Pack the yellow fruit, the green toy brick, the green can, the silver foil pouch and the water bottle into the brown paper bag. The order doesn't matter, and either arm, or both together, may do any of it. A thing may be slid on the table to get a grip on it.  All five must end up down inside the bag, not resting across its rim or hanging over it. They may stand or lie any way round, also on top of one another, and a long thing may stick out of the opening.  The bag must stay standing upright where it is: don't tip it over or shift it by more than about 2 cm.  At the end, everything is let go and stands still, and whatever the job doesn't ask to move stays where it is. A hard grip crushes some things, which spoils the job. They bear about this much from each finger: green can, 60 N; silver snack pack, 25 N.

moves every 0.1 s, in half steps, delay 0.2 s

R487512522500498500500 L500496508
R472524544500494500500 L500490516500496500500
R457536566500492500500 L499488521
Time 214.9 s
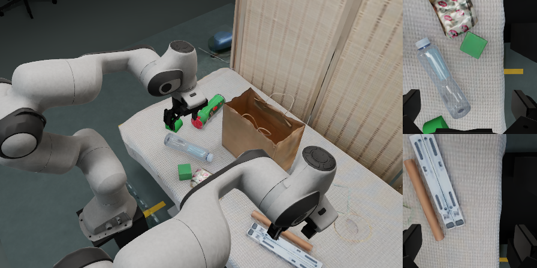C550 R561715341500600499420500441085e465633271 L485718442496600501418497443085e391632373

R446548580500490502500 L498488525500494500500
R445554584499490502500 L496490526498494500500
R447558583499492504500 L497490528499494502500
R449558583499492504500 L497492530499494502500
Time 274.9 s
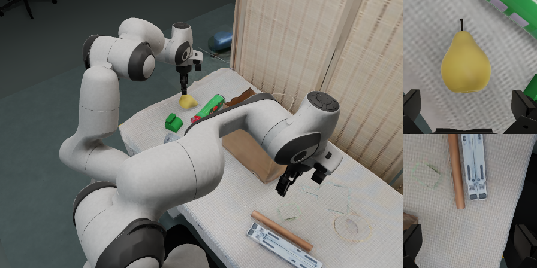C550 R565702368500600500433500425085e465630303 L481764539499600498502498400085e441645443

L504578509504490499500
L504568509504492499500
L504558509504494499500
L507550511504494499500
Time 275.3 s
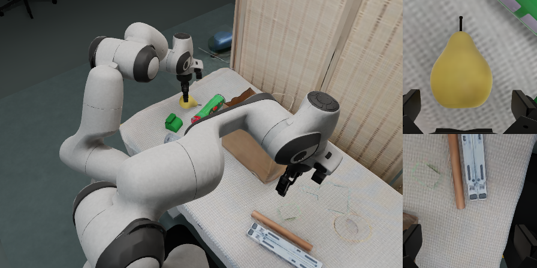C550 R565702368500600500433500425085e465630303 L481775538499600498509498400085e443649447

L507546511504496501500
L507542511504496501500
L507542511504496501500
L507540513504496499500
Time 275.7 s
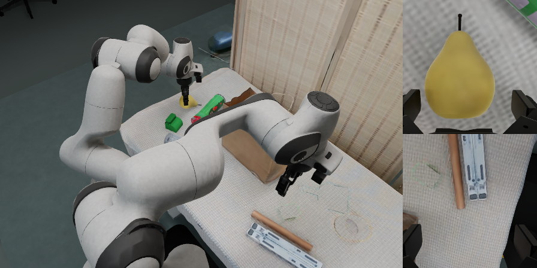C550 R565702368500600500433500425085e465630303 L481780538499600497509497400085e444651449

L505538513504496499500
L505538513504496499500
L505532513504496499500
L507528513504496499500
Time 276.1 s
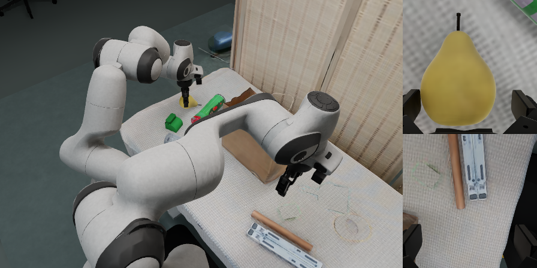C550 R565702368500600500433500425085e465630303 L481782538499600497509497400085e445652450

L508524515504496499500
L508522515504496499500
L508522515504496499460
L508522515506496499460
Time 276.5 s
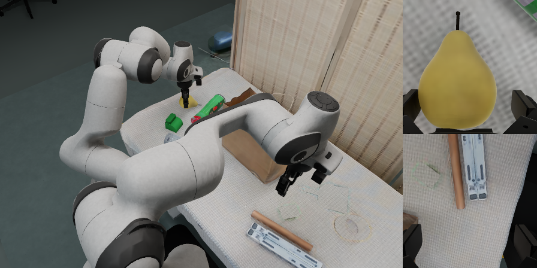C550 R565702368500600500433500425085e465630303 L480783538499600497509497400085e445652450

L507520513504496499460
L506516509502498500460
L506514509502498500460
L506514509502498500460
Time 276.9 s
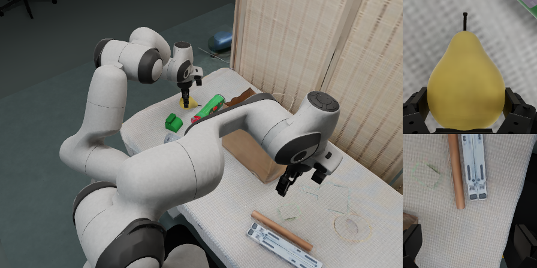C550 R565702368500600500433500425085e465630303 L481784539500600499511499401065e445653450

L506514509502500500460
L506514509
L506512509
L506512509
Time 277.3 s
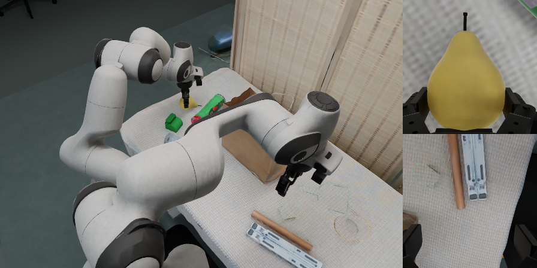C550 R565702368500600500433500425085e465630303 L481784539500600499511499401065e445653450

L506512509
L506514509
L506514509
L506514509
L506512509
L506512507
L506512507
L506514507
L506514507
L506514507
L506514507
L506514507
L506514507
L506514507
L506486507
L506458507
L507416502
L506378492500498500490
L511346460499494502490
L515328435499490502490
L508364434499492502490
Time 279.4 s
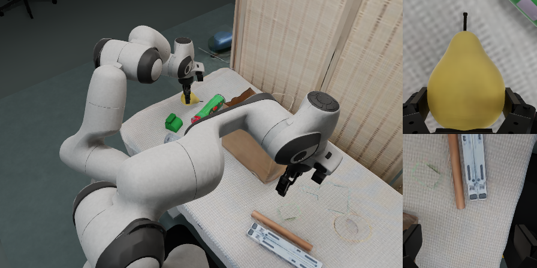C550 R565702368500600500433500425085e465630303 L483777541501600500512500401065e445651448

L507374412497490503490
L505384398497488503490
L509378386497484505490
L511364380497484505490
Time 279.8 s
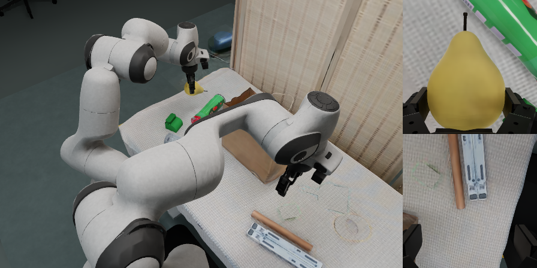C550 R565702368500600500433500425085e465630303 L489758536502600501517501402065e442642438

L498394402497490505490
L496390402499490504490
L494390401500488506490
L504382392500484506490
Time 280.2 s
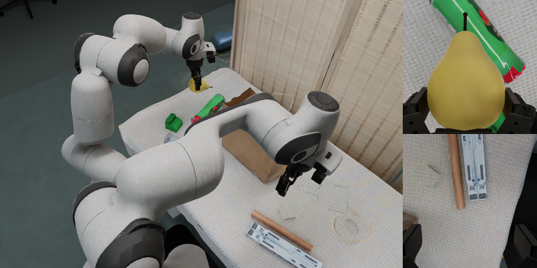C550 R565702368500600500433500425085e465630303 L495742524502600500525499403065e439634427

L514370383500484506490
L523370377502484508490
L529374375502482508490
L537386377502482508490
